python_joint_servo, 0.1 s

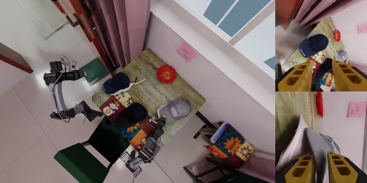R joints 7 128 43 80 -13 -88, 487 -211 62, 93 34 -10, 11 -1 99, 18. L joints 55 73 93 -88 45 -7, 224 429 339, 74 -18 -65, 49 -53 69, 36. Camera 275 -113 1256, 16 18 -97, 73 -68 -1
right.servo_j([0.129, 2.241, 0.743, 1.394, -0.226, -1.541])
right.gripper.move(0.018)
left.servo_j([0.967, 1.276, 1.629, -1.529, 0.786, -0.115])
left.gripper.move(0.036)

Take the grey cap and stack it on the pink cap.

right.servo_j([0.129, 2.232, 0.742, 1.445, -0.224, -1.561])
right.gripper.move(0.017)
left.gripper.move(0.035)
